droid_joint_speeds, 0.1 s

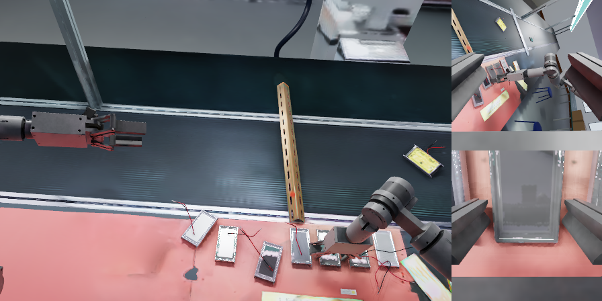R joints 129 -63 -125 -86 42 91 47, 432 -308 14, 17 2 -98, 1 -100 -2, 66. L joints 56 80 -100 -107 -74 82 -32, 481 178 431, 23 -94 -24, -36 -31 88, 72. Camera -18 -23 998, 64 3 -77, 7 -100 2

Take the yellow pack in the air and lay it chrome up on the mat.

[0.04, 0.04, 0.06, -0.13, 0.05, 0.15, 0.03, 0.01, 0.00, 0.00, 0.00, 0.00, 0.00, 0.00, 0.00, 0.00]
